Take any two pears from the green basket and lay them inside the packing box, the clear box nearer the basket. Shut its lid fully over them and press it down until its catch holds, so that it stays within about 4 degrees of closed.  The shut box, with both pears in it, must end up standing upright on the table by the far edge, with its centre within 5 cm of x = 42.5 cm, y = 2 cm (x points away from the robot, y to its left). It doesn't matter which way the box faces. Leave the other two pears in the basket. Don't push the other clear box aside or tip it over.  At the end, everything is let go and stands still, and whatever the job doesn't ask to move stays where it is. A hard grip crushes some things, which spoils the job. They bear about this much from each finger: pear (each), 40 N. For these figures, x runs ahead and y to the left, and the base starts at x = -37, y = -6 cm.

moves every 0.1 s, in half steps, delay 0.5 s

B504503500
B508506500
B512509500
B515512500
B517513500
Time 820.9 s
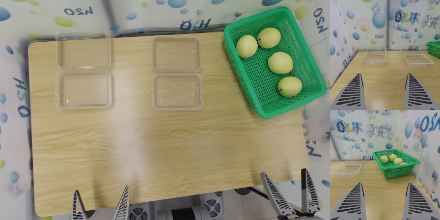C581 R601640222495540592600500506119e591585062 L471640214495539592600501506120e480583053 E500542

B517514500
B518514500
B518514500
B518514500
B518515500
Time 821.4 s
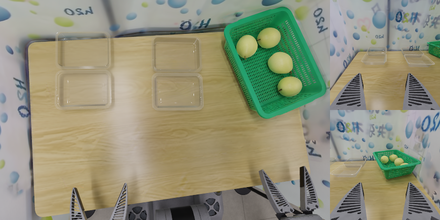C581 R600640224495540592600500506119e590585064 L470640216495539592600501505120e479583055 E500542

B517515500
B517515500
B517515500
B518514500
B518514500
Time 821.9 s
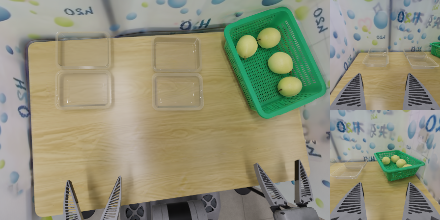C581 R596640229495540592600500506119e586585068 L466640221495539592600501505120e475583060 E500542

B518514500
B518514500
B518515500
B518515500
B518515500
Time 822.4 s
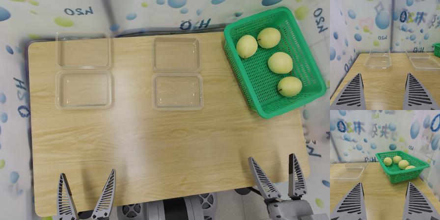C581 R592640234495540592600500506119e581584074 L462640226495539592600501506120e471583065 E500542

B518514500
B517514500
B517514500
B517514500
B518515500
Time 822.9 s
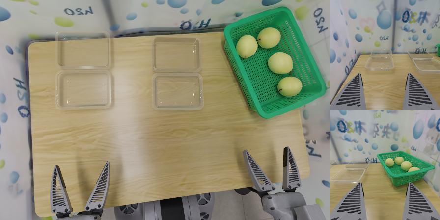C581 R588640239495540592600500506119e578584078 L458640230495539592600501506120e467583069 E500542

B518515500
B518515500
B518515500
B518514500
B518514500
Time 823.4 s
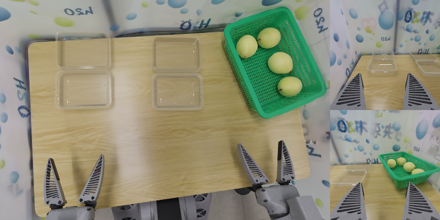C581 R584640243495540592600500506119e574584083 L454640235495539592600501506120e463583074 E500542

B518514500
B518514500
B517515500
B517515500
B517515500
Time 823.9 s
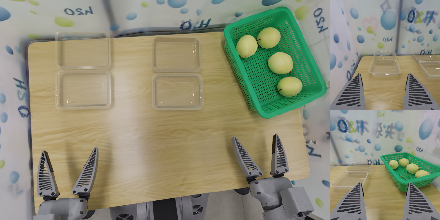C581 R580640248495540592600500506119e570584088 L450640240495539592600501506120e459583079 E500542

B518514500
B518514500
B518514500
B518514500
B518515500
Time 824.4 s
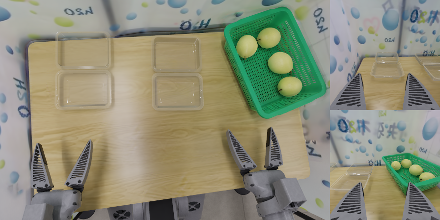C581 R576640253495540592600500506119e566584093 L446640244495539592600501506120e455583084 E500542

B518515500
B518515500
B518515500
B517514500
B517514500
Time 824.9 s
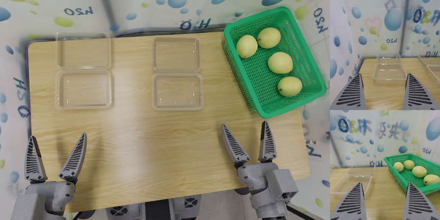C581 R572640258495540592600500506119e562584097 L442640249495539592600501506120e451583088 E500542

B517514500
B517514500
B518514500
B514512500
B510509500
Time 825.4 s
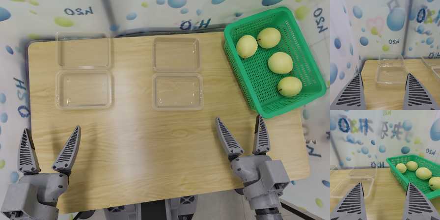C581 R568640263495540592600500506119e557584103 L437640255495539592600501506120e447583094 E500542

B506506500
B504504500
hold
hold
hold
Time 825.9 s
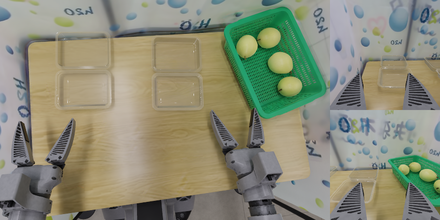C581 R564640268495540592600500506119e554585107 L434640259495539592600501506120e443583098 E500542

hold
R503502516492494497487
R506500530486486493487
R505492548483478491494
R504490558479474491500
R504486566477474488500e622686717
R507482573477472486500e670634750
R513478577475470484500e756526752
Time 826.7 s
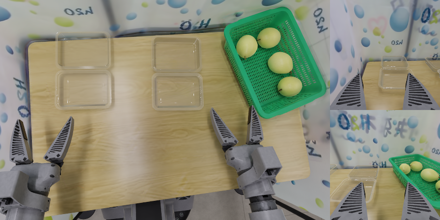C581 R565641270492545589599498510105e559594115 L433640260495539592600501506120e443583099 E500542

R527480580473468480500e773426727
R533482578467466478500e757372726
R544476585464462473500e729332734
R552466592464462471500e689300725
R556462594466464472500e639276700
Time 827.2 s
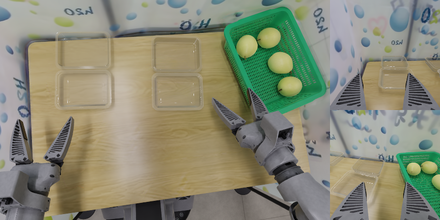C581 R564642280479561577596498529105e581619144 L433640260495539592600501505120e443583099 E500542

R546466585468464476500e591268669
R545470579470468476500e546298653
R552476584474472474500e501388664
R563460601478476474500e468450672
R575456613476478470500e454450683
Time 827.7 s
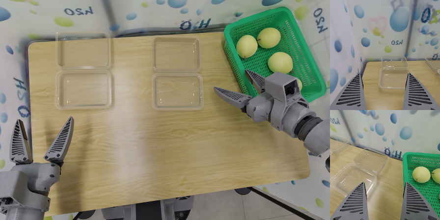C581 R566644292469577555586498551105e618604180 L433640260495539592600501505120e442583099 E500542

R578454624470478464500e439436696
R567444611478482466500e446430671
R563436603480484467500e450420653
R577434609479482458500e437402658
R587438612477480454500e423392657
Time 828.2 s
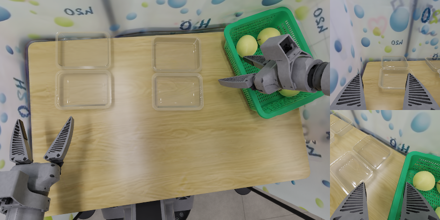C581 R570648300469590531573502568105e626579206 L433640260495539592600501505120e442583099 E500542

R578436597483484459500e435398626
R580440594487484461500e434404610
R570444587492486467500e438418588
R545454575497490480500e448442565
R515474549501494490500
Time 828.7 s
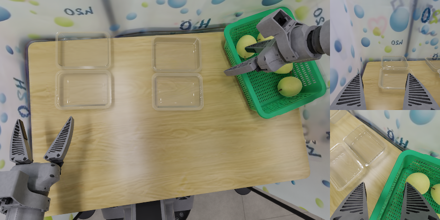C581 R575652310476596514567506574105e619576226 L433640260495539592600501505120e442583099 E500542

R508494529
R511504519498498498500
R513508513e487484513
R511508511e491480509
R507494520502500498500
